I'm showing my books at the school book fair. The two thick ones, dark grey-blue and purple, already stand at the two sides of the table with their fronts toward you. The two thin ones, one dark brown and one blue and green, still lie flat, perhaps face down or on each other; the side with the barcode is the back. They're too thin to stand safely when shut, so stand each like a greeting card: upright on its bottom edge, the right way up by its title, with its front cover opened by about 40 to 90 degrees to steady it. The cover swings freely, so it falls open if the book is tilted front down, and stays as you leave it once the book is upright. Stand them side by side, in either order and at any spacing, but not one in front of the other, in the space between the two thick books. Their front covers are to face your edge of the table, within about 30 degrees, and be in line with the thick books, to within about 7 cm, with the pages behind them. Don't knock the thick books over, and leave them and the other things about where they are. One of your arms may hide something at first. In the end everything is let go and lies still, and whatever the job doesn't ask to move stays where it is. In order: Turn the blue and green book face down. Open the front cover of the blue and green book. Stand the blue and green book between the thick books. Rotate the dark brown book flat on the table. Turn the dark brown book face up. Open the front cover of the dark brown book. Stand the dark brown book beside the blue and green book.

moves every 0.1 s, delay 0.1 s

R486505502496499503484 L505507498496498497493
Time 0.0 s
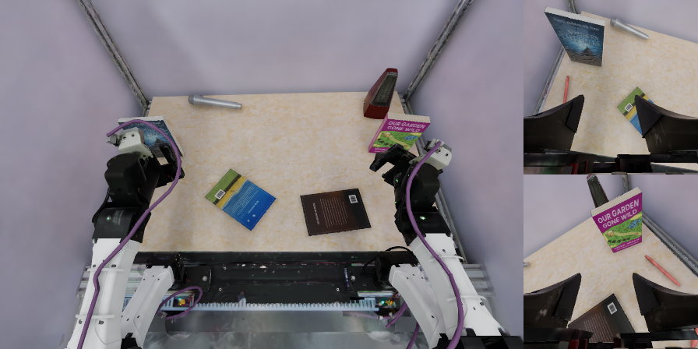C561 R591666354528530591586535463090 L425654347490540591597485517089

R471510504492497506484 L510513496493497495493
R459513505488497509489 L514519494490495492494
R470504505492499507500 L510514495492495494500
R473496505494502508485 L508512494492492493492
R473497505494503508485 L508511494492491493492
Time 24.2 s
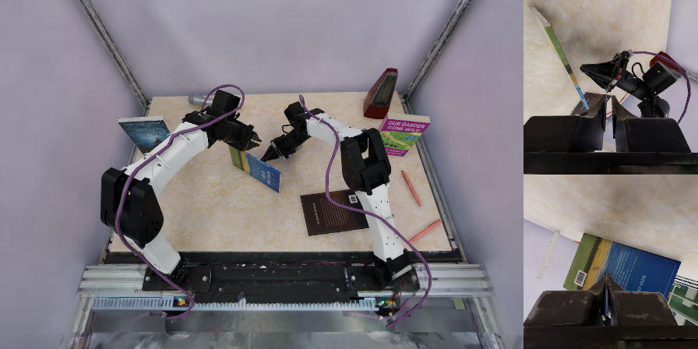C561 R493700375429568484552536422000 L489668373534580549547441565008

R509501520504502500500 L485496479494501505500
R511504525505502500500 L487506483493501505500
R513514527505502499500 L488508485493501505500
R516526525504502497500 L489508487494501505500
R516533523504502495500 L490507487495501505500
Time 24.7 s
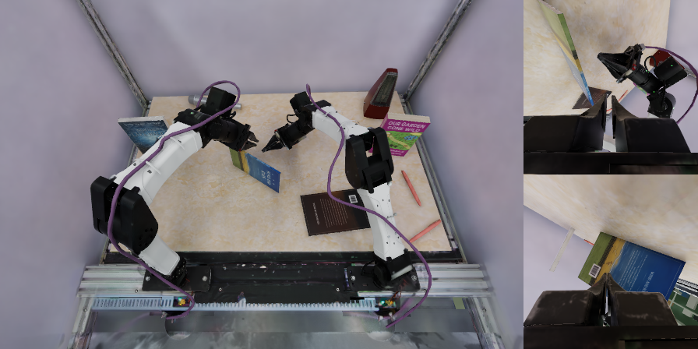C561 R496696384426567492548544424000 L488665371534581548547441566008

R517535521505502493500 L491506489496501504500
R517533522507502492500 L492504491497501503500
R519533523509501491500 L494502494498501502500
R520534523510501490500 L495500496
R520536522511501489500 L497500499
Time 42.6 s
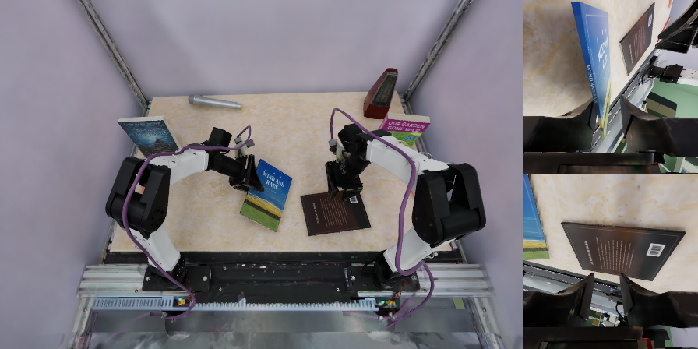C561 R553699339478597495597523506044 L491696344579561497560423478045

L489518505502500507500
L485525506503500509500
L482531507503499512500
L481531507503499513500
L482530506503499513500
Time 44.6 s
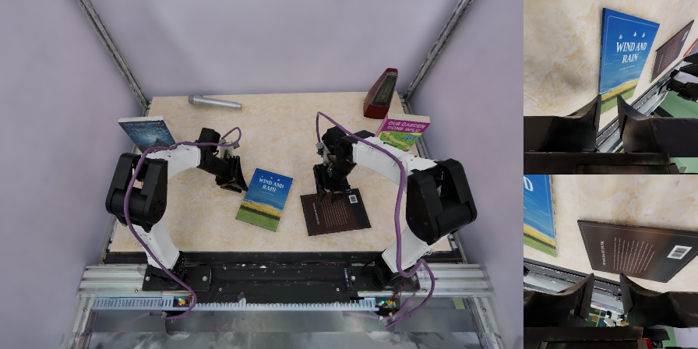C561 R542700337478597492597523508044 L477705349562578506578438492024

R475501508503502500500 L493491503488474518493
R475502508503503500500 L491492503488473518489
R476502508503503500500 L491492503489473518493
R476502508503503500500 L490493503489472519492
R477502508503502500500 L490493502489473519500
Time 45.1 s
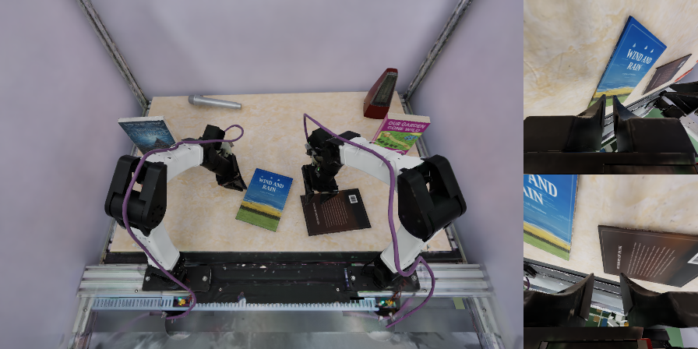C561 R533700337477597492597523507044 L477704350548588508585452522010

R477502508503502500500 L490493502489473519491
R478502508504502499500 L489494502489472519495
R479503508504502499500 L488497500488472519500
R479503508504502499500 L488500499488472520500
R480503509504503499500 L487503498487473520500
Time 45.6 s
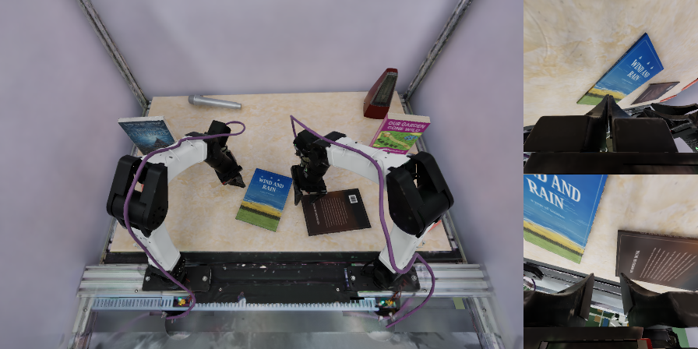C561 R525701337477597492597523508044 L477702352534593510581465547000

R481503509504503500500 L487506497486473521500
R482503509504502500500 L486507496486473521500
R483504508504502500500 L486506495487474521500
R487503508504502500500 L486504494490479518500
R489503508503502499500 L486504494490481517500
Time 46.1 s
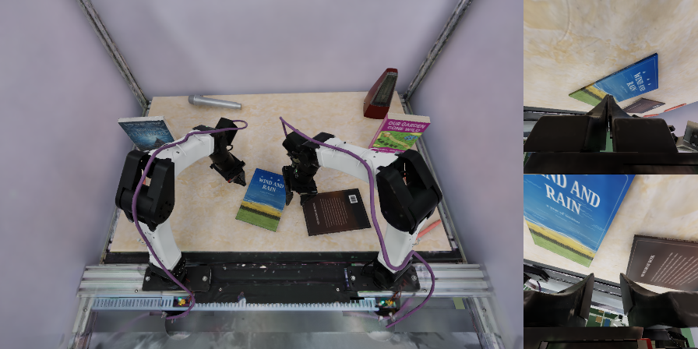C561 R518702337477597492597524507044 L476703354519598503568485572000

R491503509503502499500 L486504494490482517500
R490503509504501500500 L487504495490482517500
R491504506503501499500 L487504494490481518500
R491505506503501499500 L487503492489480519500
R492504507504501499500 L486502492490483518500
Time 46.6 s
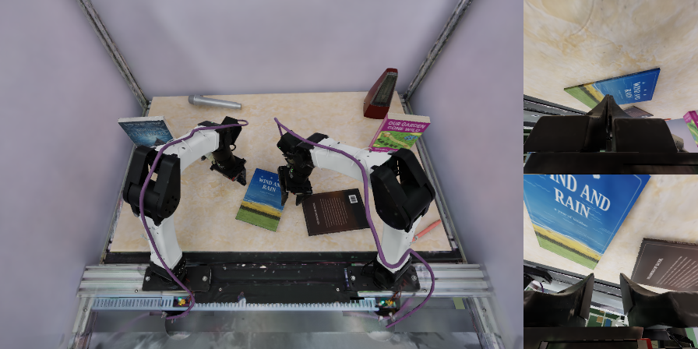C561 R514703337477597492597524506044 L476704355510599497554497584000

R495504508504501500500 L486502492492488516500
R497502507504501500500 L486502491494492514500
R498501508504501500500 L486501491496495512500
R499501507504501500500 L487500493497497511500
R499502507504501500500 L488500493497498510500
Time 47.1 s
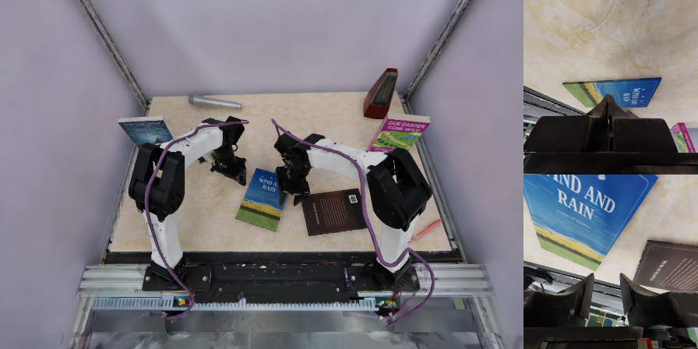C561 R513703337477597492597523506044 L475705355505600492545504589000

R499501507503501500500 L489500494498499509500
R499501505 L490501495498499508500
R500501502 L492501496499500505500
L495501498499500503500
hold
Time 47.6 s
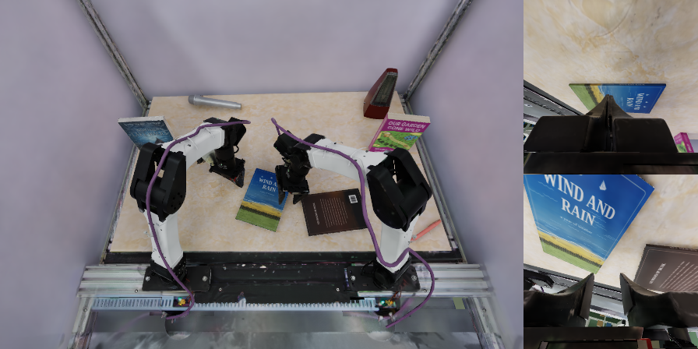C561 R513703339477597495597523506044 L473705353497600490544510589000

hold
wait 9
R497509499 L497509500
R494516499 L494517499
R492521498 L492523498
R493519498 L492522495
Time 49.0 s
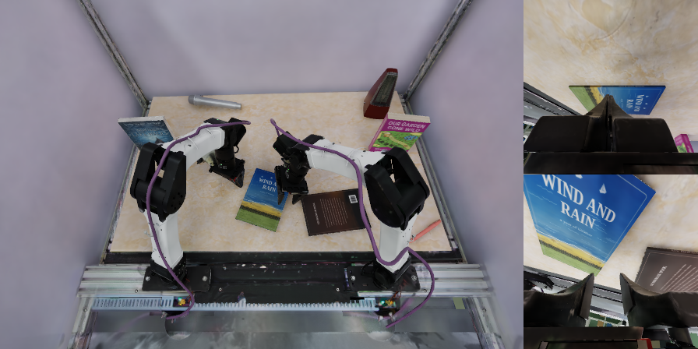C561 R512706339477597495597523506044 L472707353497600491544509589000

R496517497 L493520497
R499515498 L496517499
R501515497 L497517498
R501515497 L496517497
R502514496 L496516496
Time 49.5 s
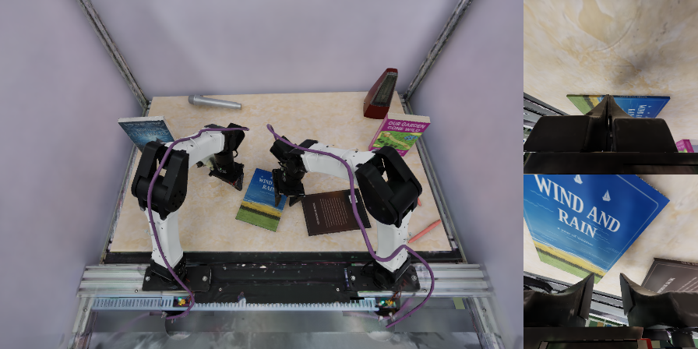C561 R510711339477597495597523506044 L471712353497600491544509589000

R501513497 L496515496
R502513496 L496514496
R502512496 L496513496
R502510496 L496511496
R502507496 L496508495
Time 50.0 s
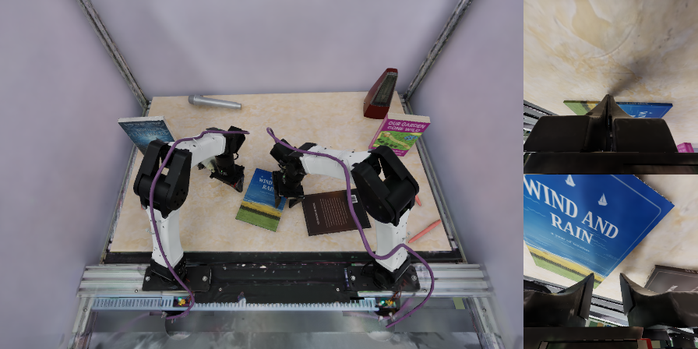C561 R510714339477597495597524506044 L472715353497600492544509589000

R502505496 L495506495
R503505496 L495506494
R503505496 L495505494
R503504496 L495505494
R503504496 L496504495
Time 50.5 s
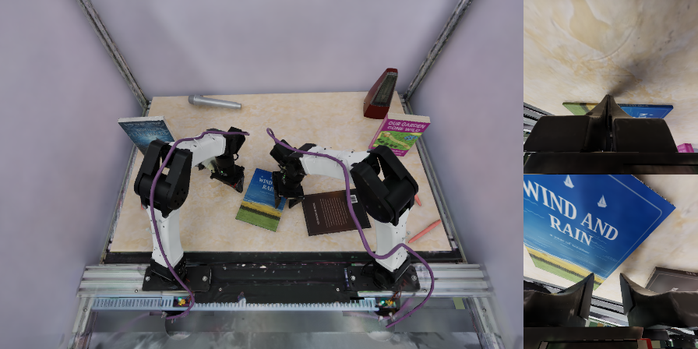C561 R510714339476597496597524506044 L471716353498600492544509589000

R503504496 L496504495
R503504496 L496504495
R503504496 L496504495
R503504496 L496504495
R503504496 L496504495
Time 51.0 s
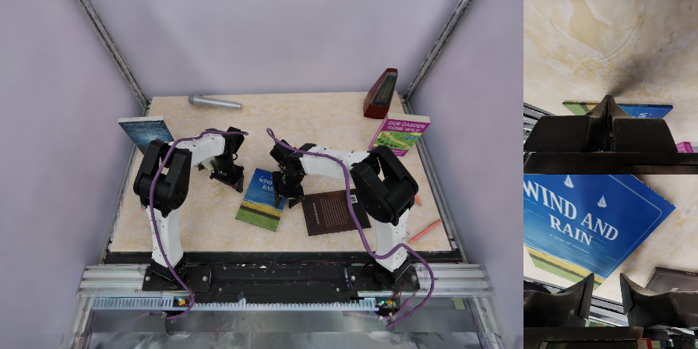C561 R510714339476597496597524506044 L471716353499600491544508589000

R501499496 L496504495
R499495497 L496504495
R492495500 L496504495
R484495503 L496504495
R474496507 L496504495
R470497510 L496504495
R471497509 L496504495
R473497509 L496504495
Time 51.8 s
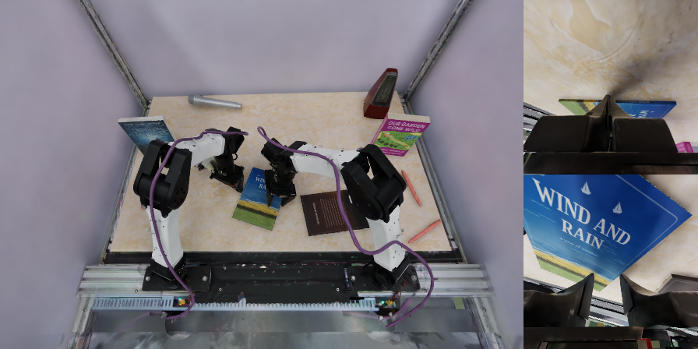C561 R503714341480598494598521506045 L471716353499600491544508590000

R476496509 L496504495
R476495509503499505500 L496504495
R476492509505499507500 L497504495
R476490509505499508500 L497504495
R476484510505502511500 L497504495
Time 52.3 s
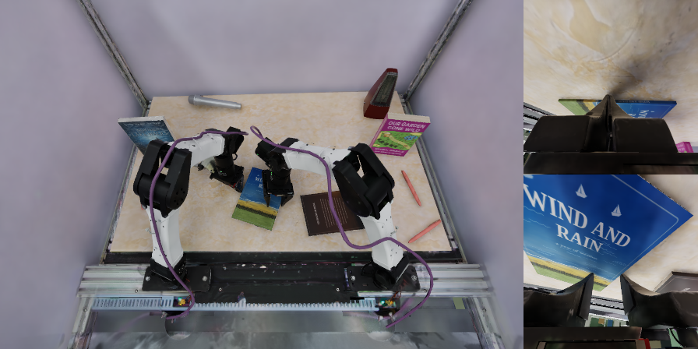C561 R503715341485599492599515506045 L471716353499600491544508590000

R476478510504506515500 L497504495
R475472512504511521500 L497504495
R474467513505516526500 L497504495
R474461515506519531500 L497504495
R474457518507520533500 L497504495
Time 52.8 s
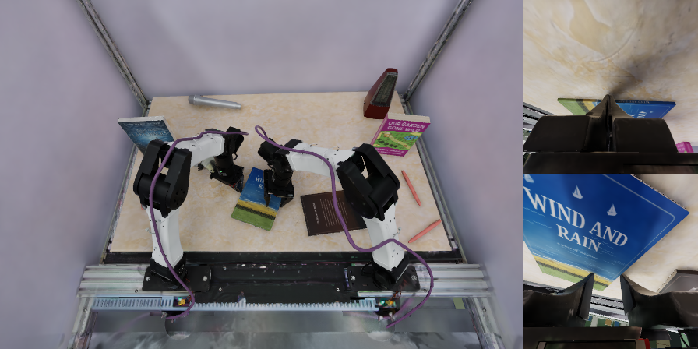C561 R503713340476597494597523494045 L471716353499600491544508589000

R474455519509520534500 L497504495
R474456519510520534500 L497504495
R475456520511520534500 L497504495
R475455521512520534500 L497504495
R474453522513515534500 L497504495
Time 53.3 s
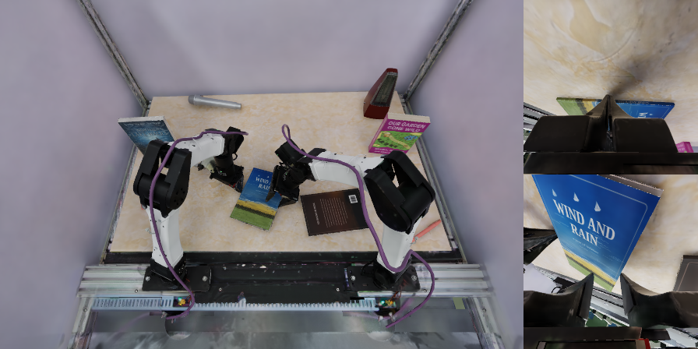C561 R502707340455589508585546473045 L471716353499600491544508589000

R472451522514509534500 L497504495
R467451523512504527500 L497504495
R466454523510501519500 L497504495
R469462520505500505495 L493499496
R467465518501499496495 L489495498
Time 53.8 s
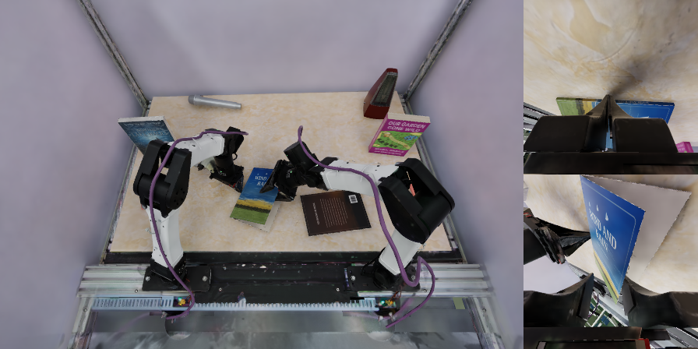C561 R495698346438576520570565470044 L471716353499600491544508589000

R470477513498499489484 L479484496499495502500
R480493506494500483488 L469474495499491502500
R494505500492501482491 L468469494499489502500
R500507499492502482484 L468462489501489502500
R501503499493502484484 L470460482501490502500
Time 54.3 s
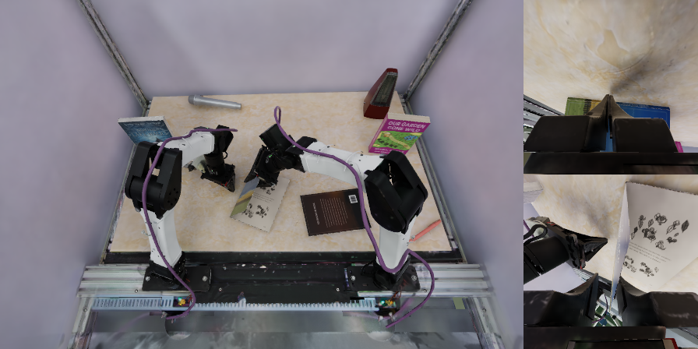C561 R483692350447583516578555470025 L462711353500600490536509593000

R499499499495501486489 L469462475500489502500
R500497499496500488486 L468463471499489502500
R504499497496500489487 L469466468499489502500
R507500496497501491492 L472470467499490502500
R507498498498500493500 L480477473499493502500
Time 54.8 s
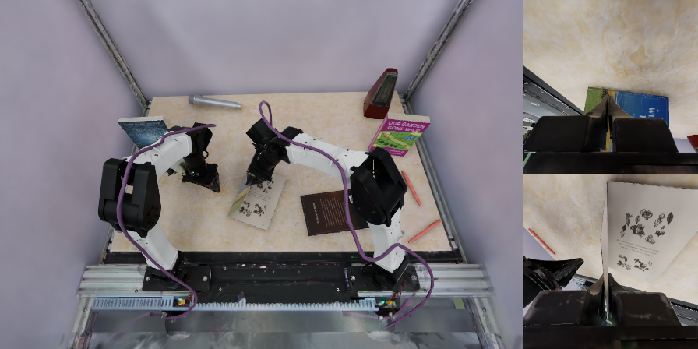C561 R482693351459590511584542467002 L452700345501600491525509596000

R505496498500500496500 L484480477499494502500
R504496499500500497500 L486484479499495502500
R503497499 L486486479499495502500
R503497499 L486485480499495502500
R502497499 L489486484499496502500
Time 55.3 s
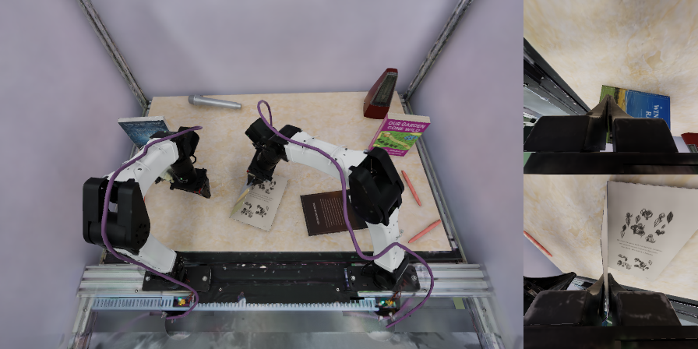C561 R483693350461592511585540466002 L447695338501600491519509598000

R502497500 L491488486499497502500
R501498500 L491490486499497502500
R500498501 L491491486499497502500
R499498501 L491490487500497502500
R499498502 L492490488
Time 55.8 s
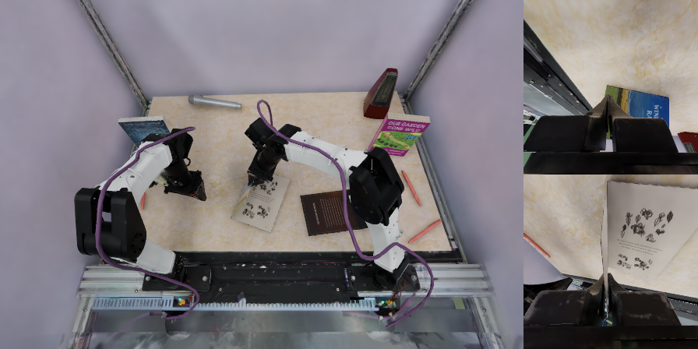C561 R484692350463592510586538466002 L444693335501600490516509598000

R499498502 L494492490
R499498501 L495493492
R499498501 L495495493
R499498501 L496495494
R499498501 L496495494
